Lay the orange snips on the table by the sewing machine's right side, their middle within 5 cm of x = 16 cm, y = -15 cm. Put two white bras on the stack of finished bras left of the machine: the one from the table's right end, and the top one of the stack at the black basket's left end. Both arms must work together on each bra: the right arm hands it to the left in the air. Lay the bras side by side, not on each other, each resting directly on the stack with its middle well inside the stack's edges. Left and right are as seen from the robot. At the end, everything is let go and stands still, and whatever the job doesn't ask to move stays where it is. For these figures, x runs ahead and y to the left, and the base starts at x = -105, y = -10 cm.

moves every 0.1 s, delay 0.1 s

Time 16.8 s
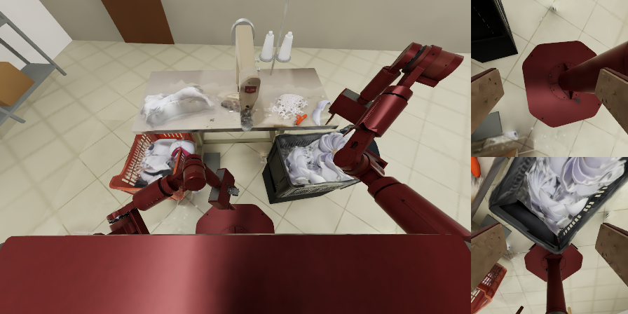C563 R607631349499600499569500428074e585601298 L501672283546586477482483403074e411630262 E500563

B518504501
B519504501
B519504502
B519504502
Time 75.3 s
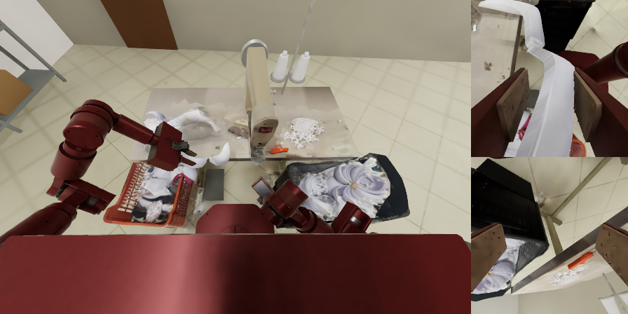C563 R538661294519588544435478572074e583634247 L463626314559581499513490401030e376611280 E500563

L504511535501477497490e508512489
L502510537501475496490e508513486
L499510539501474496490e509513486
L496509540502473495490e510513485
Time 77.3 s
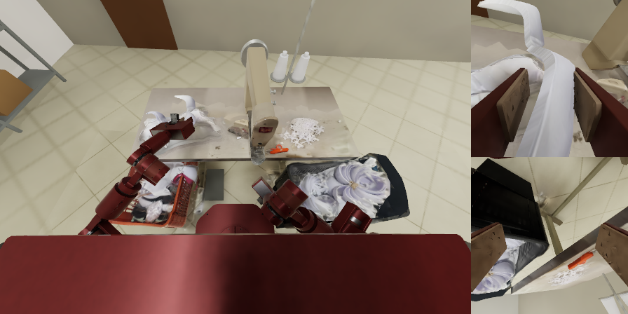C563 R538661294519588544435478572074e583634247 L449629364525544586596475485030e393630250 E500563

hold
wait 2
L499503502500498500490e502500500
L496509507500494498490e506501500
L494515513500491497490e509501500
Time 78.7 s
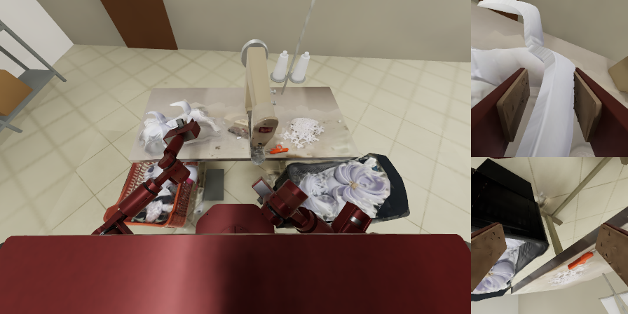C563 R538661294519588544435478572074e583634247 L445644374504540592594466510030e401631250 E500563

hold
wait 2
L500502500
L500503500
L500504500
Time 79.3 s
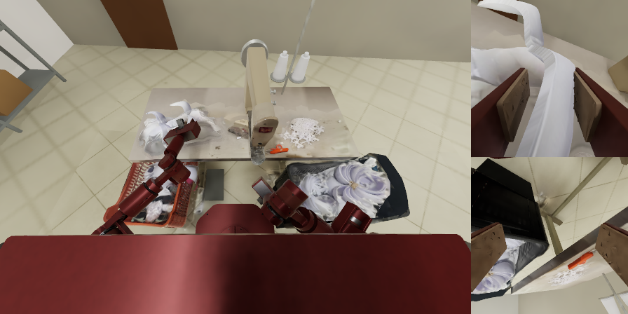C563 R538661294519588544435478572074e583634247 L445645374504539592594466510030e401631250 E500563

L500504500
L500504500
L500504500
L500503500
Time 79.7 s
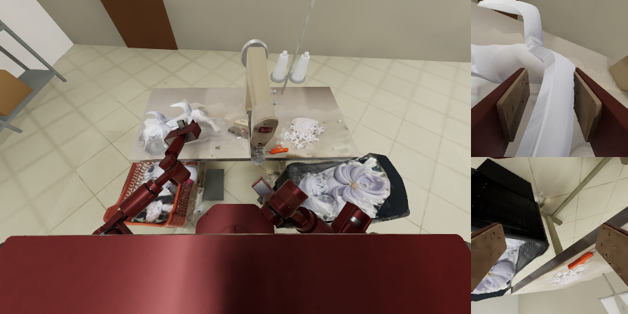C563 R538661294519588544435478572074e583634247 L445646374505539592594466510030e401631249 E500563

L500503500
L500504500
L500504500
L500504500
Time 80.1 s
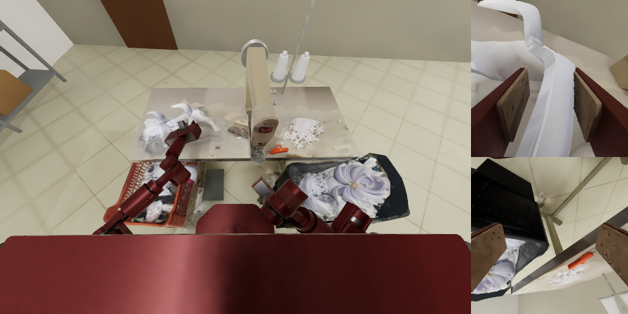C563 R538661294519588544435478572074e583634247 L446648374505539592594466510030e401631249 E500563

L500504500
L500504500
L500504500
L500502500
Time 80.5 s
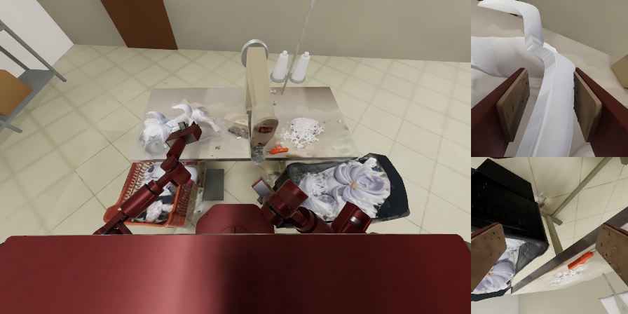C563 R538661294519588544435478572074e583634247 L446649374505539592594466510030e402631249 E500563

hold
hold
hold
L500494498500500500540
L500487495500500500540
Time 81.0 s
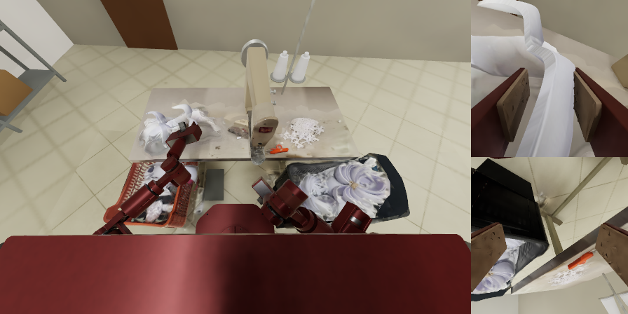C563 R538661294519588544435478572074e583634247 L446649374505539592594466509038e402631249 E500563

L499477491500500500529
L499470489500500500505
L499464482
L498461475
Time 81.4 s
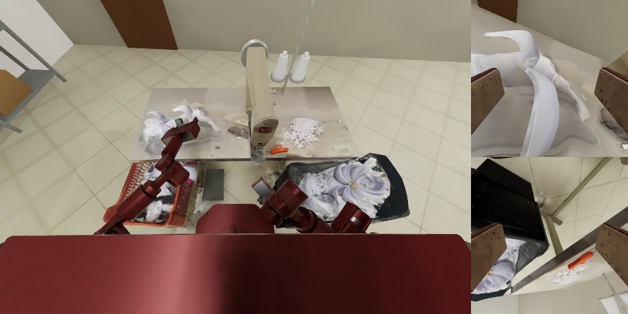C563 R538661294519588544435478572074e583634247 L446637369505539592594466509074e401632248 E500563

L498467476
L499472480
L500485490
L500498498
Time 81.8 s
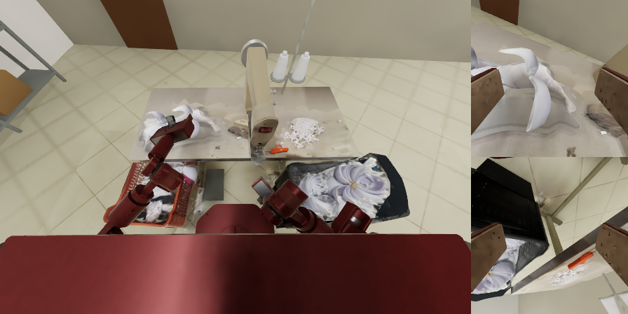C563 R538661294519588544435478572074e583634247 L445624361505539592594466509074e402632246 E500563

hold
hold
hold
hold
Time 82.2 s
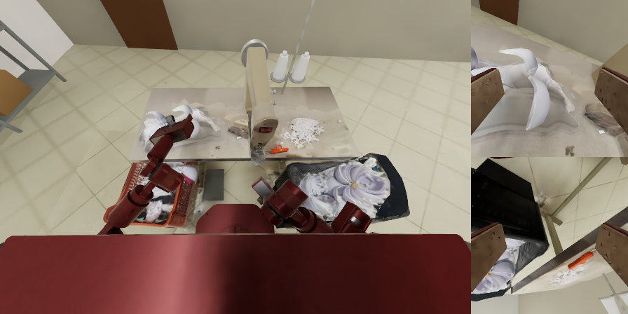C563 R538661294519588544435478572074e583634247 L445624360505539592594466509074e402632245 E500563

hold
hold
hold
hold
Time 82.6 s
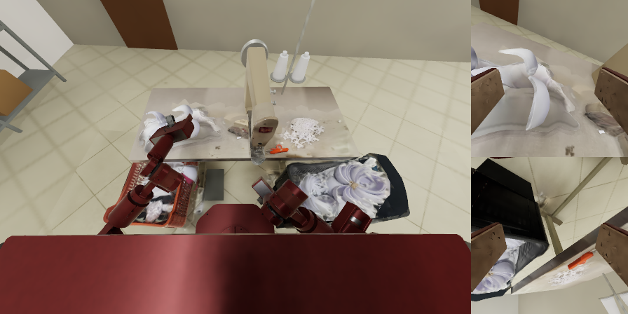C563 R538661294519588544435478572074e583634247 L445624360505539592594466509074e402632245 E500563

hold
hold
hold
hold
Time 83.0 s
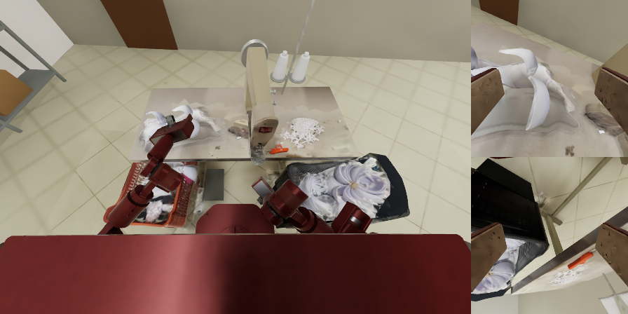C563 R538661294519588544435478572074e583634247 L445624360505539592594466509074e402632245 E500563

done
